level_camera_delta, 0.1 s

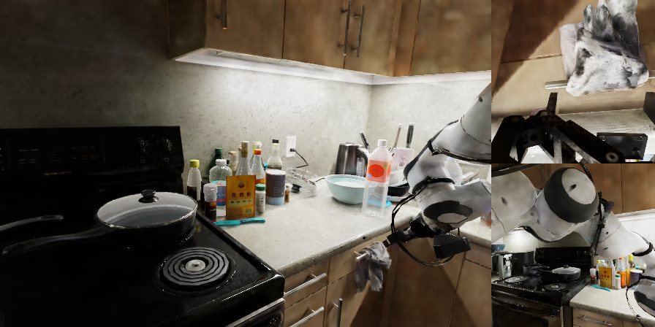R 523 438 843, -28 75 60, -91 -1 -41, 88. Camera 409, 1 20 98, 100 -3 0

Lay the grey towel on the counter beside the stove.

R499502500500499500500
